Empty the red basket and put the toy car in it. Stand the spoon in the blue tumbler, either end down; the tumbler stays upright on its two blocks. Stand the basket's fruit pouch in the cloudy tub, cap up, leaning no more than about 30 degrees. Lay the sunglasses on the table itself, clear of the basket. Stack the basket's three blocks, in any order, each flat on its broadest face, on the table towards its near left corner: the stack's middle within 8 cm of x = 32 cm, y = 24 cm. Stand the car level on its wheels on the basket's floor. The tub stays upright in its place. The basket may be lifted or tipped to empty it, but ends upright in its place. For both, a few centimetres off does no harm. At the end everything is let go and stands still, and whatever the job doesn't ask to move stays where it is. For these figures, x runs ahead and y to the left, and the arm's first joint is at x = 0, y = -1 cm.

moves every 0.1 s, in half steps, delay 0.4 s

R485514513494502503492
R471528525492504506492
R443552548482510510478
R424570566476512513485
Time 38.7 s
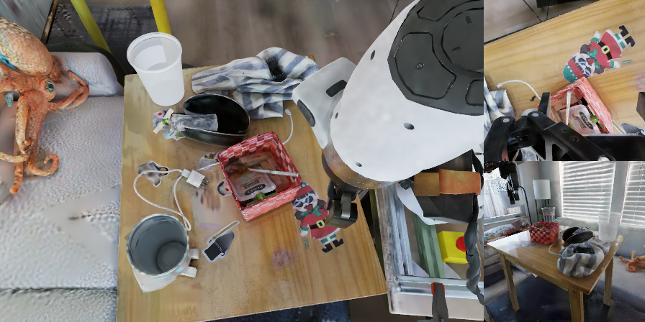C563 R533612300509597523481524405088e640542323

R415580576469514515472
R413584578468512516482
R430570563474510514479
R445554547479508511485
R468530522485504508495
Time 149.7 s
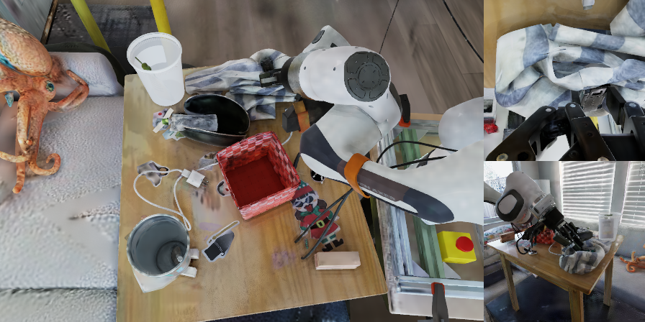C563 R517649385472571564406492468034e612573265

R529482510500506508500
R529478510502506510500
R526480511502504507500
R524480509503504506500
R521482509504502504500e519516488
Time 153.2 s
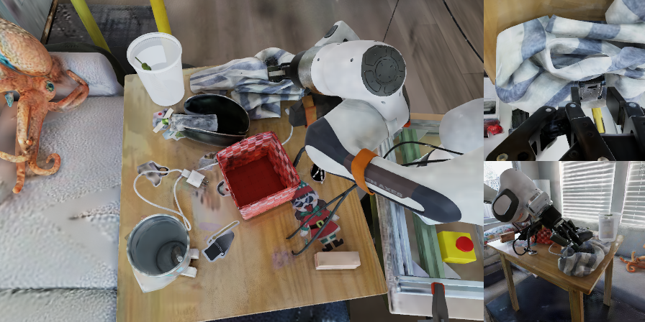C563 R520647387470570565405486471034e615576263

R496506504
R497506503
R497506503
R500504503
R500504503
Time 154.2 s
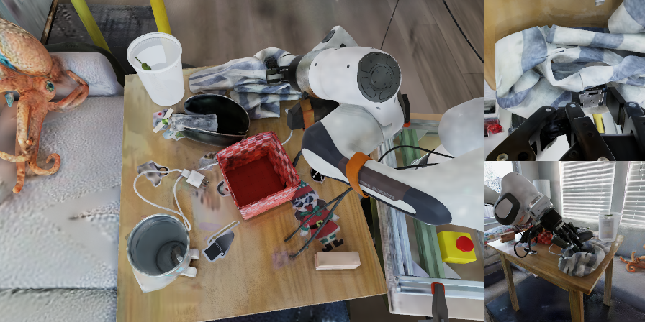C563 R520649387470569565405486471034e613576263

hold
hold
hold
hold
R501502499499500499492
R501502499499500499492
R501502499499500499494
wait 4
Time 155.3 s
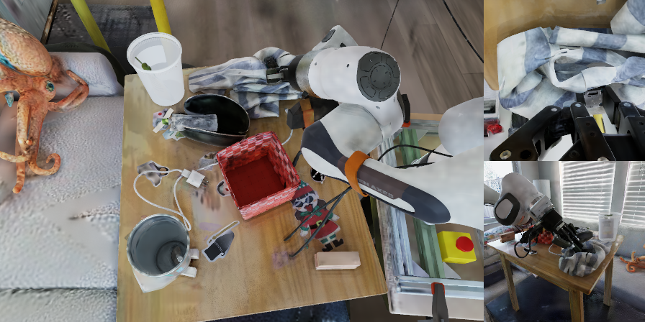C563 R520649387470569565405486471026e612576264

hold
hold
hold
R500502497
R500504497
R500504497
R500504497
R500504497
R500504497
R500504497500500500474
R500504497500500500474
R500504497500500500475
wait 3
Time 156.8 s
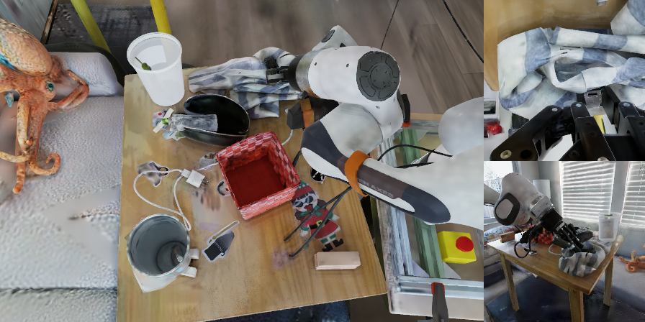C563 R520650387470570565405486471025e612575264

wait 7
R499486504
R497470509
R496442510505492494490
R496412513511486486490
R496396513516482483490
R499388516521482484490
R500404517521488489490
R505424515518494495490
R505440515516498498490
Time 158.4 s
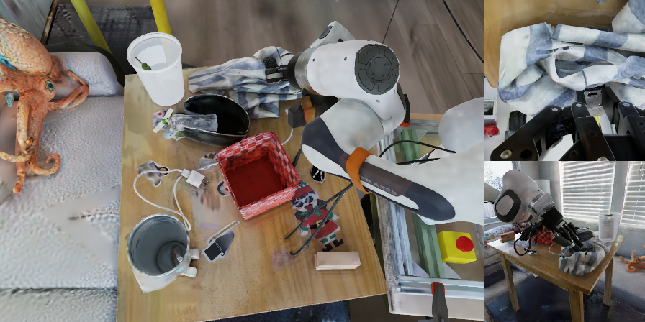C563 R520648386471572563406491468025e613575264

R505448515514498500490
R505450515513498501490
R505452515513498501490
R505458513510500501490
R503470508507500501490
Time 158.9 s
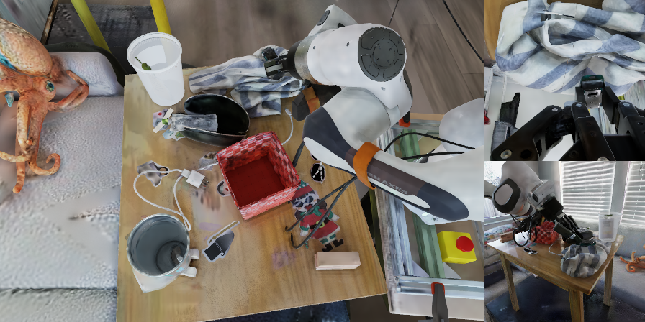C563 R519641387472571564408498462025e616577262

R503484503
R500494500
hold
R500504500
R500506500
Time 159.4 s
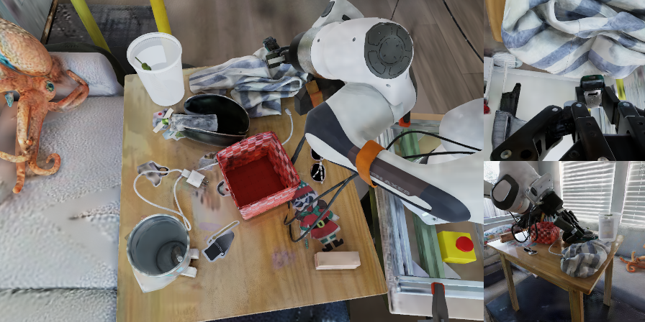C563 R519635389471568568408499461025e616580260

R500506500
R500506500
R500506500
R500504500
R500504500
R500504500
R499494480504492490490
R497482459512486478490
R496460425522474463490
R494438398533464451490
R497422384541460445490
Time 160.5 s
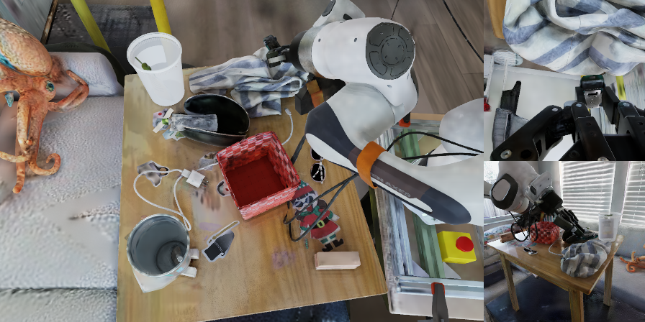C563 R520634388471567568408500461025e618582260

R501414377545458444490
R504414380546458442490
R504414382548458441490
R502422384545460438490
R501432383542462435490e555524508
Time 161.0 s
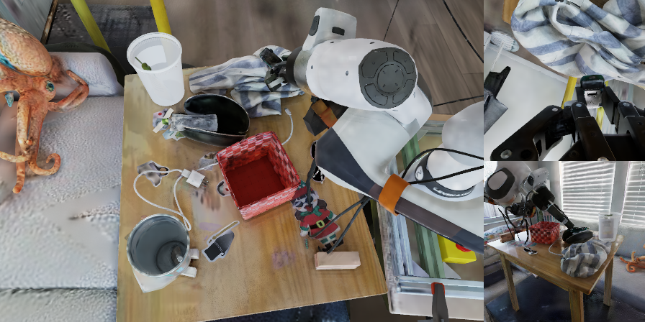C563 R518629373476566571421529446024e628588257

R496444378539464432490e541504512
R494456376538466431490
R488472370535468428490
R485486367533470424490
R480496363532472423490
